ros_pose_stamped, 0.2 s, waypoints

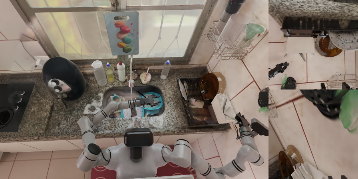R 207 -685 273, 78 -45 -44, -59 -77 -25, 22. L 371 -178 227, 14 -99 0, 99 14 -1, 40. Camera -108 20 1150, 53 -3 -85, -5 -100 0
right_pose: {position: {x: 0.2068, y: -0.6851, z: 0.2726}, orientation: {x: 0.778, y: -0.336, z: 0.526, w: 0.064}}
right_gripper: {position: 0.0222}
left_pose: {position: {x: 0.3711, y: -0.1781, z: 0.2268}, orientation: {x: 0.463, y: 0.536, z: -0.464, w: 0.532}}
left_gripper: {position: 0.0398}

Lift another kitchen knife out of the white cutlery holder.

right_pose: {position: {x: 0.2311, y: -0.6803, z: 0.2785}, orientation: {x: 0.798, y: -0.256, z: 0.541, w: 0.072}}
right_gripper: {position: 0.0217}
left_pose: {position: {x: 0.3709, y: -0.1781, z: 0.2268}, orientation: {x: 0.463, y: 0.536, z: -0.464, w: 0.533}}
